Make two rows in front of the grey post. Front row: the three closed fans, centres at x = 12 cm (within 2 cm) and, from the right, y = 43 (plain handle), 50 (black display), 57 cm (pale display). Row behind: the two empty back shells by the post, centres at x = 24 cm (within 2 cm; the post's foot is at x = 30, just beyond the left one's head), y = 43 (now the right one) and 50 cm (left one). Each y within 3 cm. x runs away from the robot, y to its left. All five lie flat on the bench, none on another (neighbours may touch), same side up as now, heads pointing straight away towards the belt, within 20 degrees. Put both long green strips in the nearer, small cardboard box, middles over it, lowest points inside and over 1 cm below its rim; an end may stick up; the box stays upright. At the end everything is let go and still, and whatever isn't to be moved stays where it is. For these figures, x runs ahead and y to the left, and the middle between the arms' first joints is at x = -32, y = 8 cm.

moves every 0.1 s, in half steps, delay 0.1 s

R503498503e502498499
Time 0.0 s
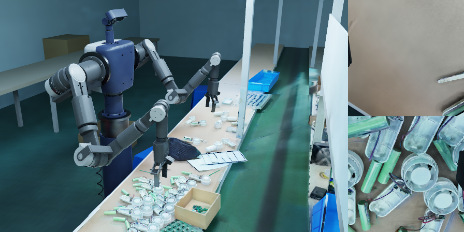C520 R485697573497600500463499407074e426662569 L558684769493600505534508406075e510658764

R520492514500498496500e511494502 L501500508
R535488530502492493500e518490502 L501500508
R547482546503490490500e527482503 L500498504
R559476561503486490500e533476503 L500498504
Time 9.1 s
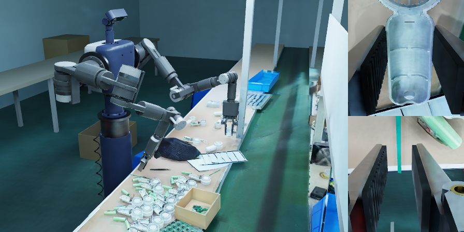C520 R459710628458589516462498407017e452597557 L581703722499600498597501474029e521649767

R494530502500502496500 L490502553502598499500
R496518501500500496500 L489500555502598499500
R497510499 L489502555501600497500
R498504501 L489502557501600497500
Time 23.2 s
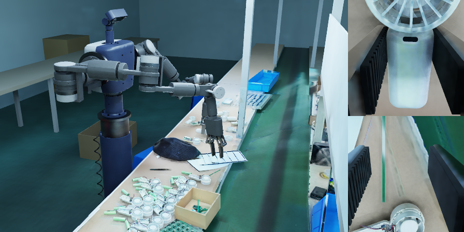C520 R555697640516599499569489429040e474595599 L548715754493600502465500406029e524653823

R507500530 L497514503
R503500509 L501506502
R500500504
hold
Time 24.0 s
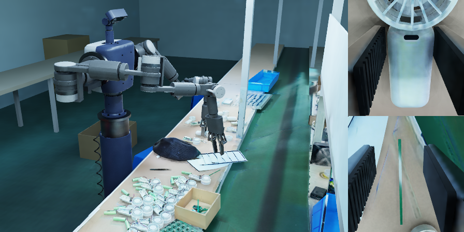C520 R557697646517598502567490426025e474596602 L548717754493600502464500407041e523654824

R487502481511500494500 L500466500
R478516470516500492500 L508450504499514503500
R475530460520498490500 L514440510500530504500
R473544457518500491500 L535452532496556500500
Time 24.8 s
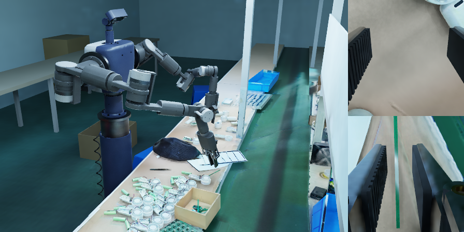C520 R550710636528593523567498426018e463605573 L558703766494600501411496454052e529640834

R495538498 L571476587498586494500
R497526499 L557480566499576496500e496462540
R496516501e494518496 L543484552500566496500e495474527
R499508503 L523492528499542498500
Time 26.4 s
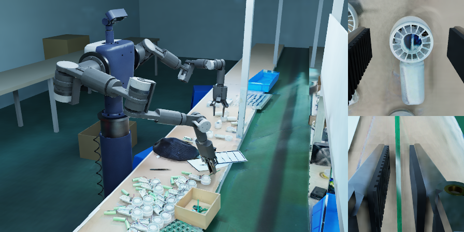C520 R549718636529593525567499426013e461612572 L574698784499600499405500532052e528628848

R500504500
R500504500
R502504499
R502504499
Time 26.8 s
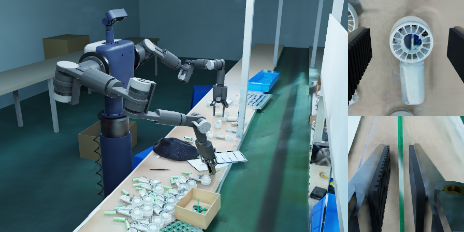C520 R548718636528593525567499426013e461612572 L574698784499600499405500532052e528628848

R501504502
R500504500
R500500500
R500500500
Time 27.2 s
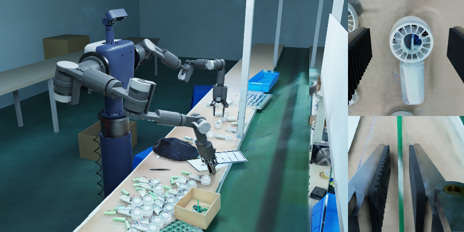C520 R549719636529592525567499426013e461612572 L574698784499600499405500532052e528628848

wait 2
R500502500
R500506500
R500504500
hold
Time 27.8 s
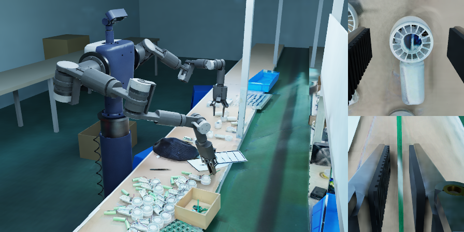C520 R549719636529592525567500426013e461612572 L574698784499600499405500532052e528628848

R500500500
R500500500
R499498498
hold
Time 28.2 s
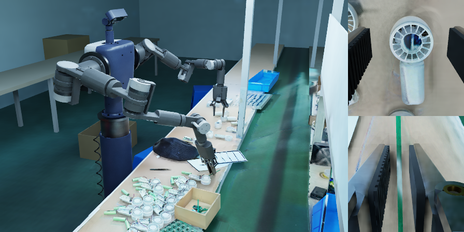C520 R549719636529592525567499426013e460612571 L574698784499600499405500532052e528628849

R500502500
hold
R500504500
R500504500
R500500500
hold
R500500500
R499498498
R499496498
hold
R499502498
R500504500
R500502500
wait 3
R500502500500500500493 L502500510502500499500
R500504500500500500493 L505502519
L511526547506496498500
L516550571512494498500
R499490498 L509566565510496498500
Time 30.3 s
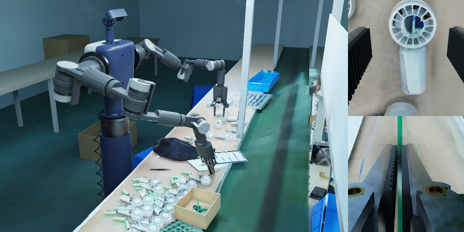C520 R548719636529592526567499426003e460612571 L576701790501600502405500531052e526627851

R499480498 L505574547506496500500
R500454500 L500566528
R502432499 L497552510
R506446498 L496530501
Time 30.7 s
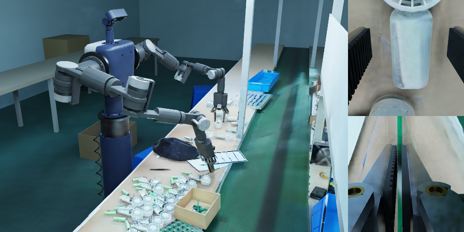C520 R547714635528593525567499426003e460609570 L578714799502600507404500528052e523630854

R506466498 L496514500
R502484499 L500504500
R502494499
hold
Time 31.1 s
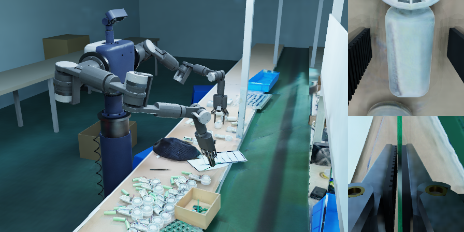C520 R548707635529592525567499426003e460605569 L578717800501600507404499528052e523631854

hold
R498482494 L500500500500500500468
R496464489 L500498500500500500468
R492452460 L500498500500500500479
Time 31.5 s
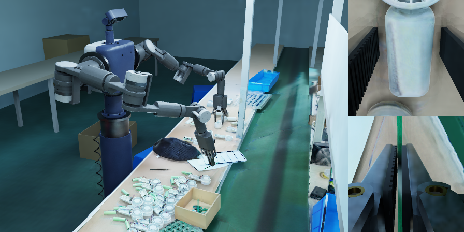C520 R547705634528593525567499426003e459604567 L578717800501600507404499528036e523631854

R485448437 L500498500500500500493
R479468416499504498500 L500488500500500500493
R475490405499506498500 L500478500500500500493
R471500400500506500500 L499456496499492498490
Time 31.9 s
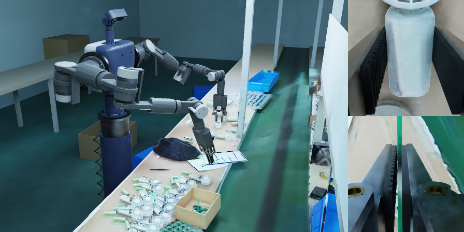C520 R544697622529592525566499425003e452599558 L578716799501600507404499528029e523631854

R471500400501506502500 L495436493499484498490
R473500399501508502500 L487442481499462498490
R472500402500508500500 L479454472497442499490
R471500400500508500500 L462476456497436499490
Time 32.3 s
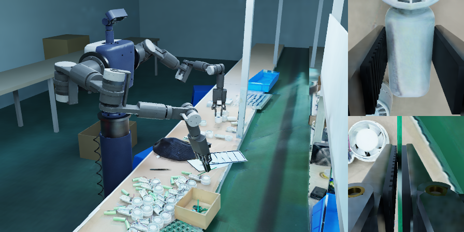C520 R538697601530592524563500422003e441598548 L575705797500600508400500505029e524629853

R470500398501510502500 L450492446498432501490
R470502398501508502500 L442498436497432503490
R471500400500506500500 L439500433500432504490
R470500402502506499500 L441502434502432506490
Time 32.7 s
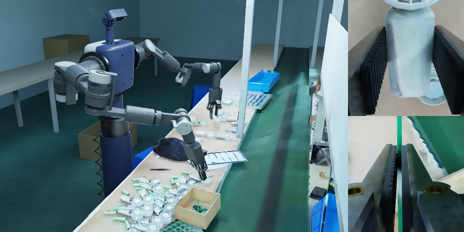C520 R531697581530593523560500420003e430598540 L564702786496600506413499451029e525635847

R470502402500506500500 L445502439503432509490
R473504410 L456518450503436507490
R476502419 L466534459503440503490
R483528444500504500500 L474548476504458499490e476552475
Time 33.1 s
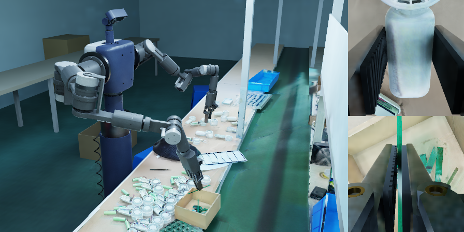C520 R526697562531593522558500419003e421599536 L554705775488599505449498414029e525644838

R489552466 L484556485501476497490e470548488
R493560486 L489548493499488498490
R494558500 L493536498
R497538503 L496522501499500498490
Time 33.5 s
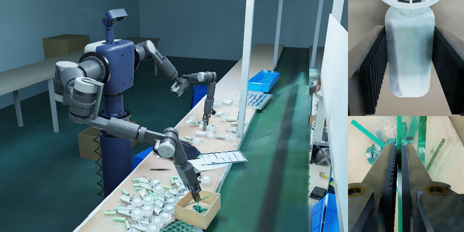C520 R523706555531593521556500417003e419603535 L552715773490599504465500406029e520652836

R497520503 L498510501
R501508502 L499504503
hold
hold
